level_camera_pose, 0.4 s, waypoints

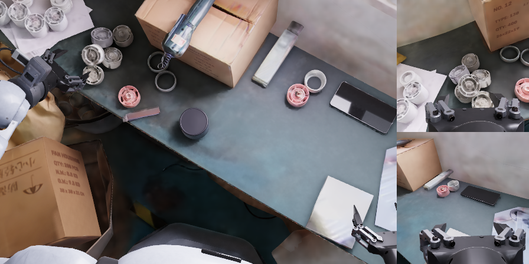R 384 1125 94, -5 59 81, 100 2 6, 90. L -303 1220 461, 33 74 58, 73 19 -66, 77. Camera 1329, 0 97 22, 100 0 0
R596781273495559581600502506090 L424805365533574558573519434077

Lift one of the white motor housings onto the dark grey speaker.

L430816374533574558573519435076
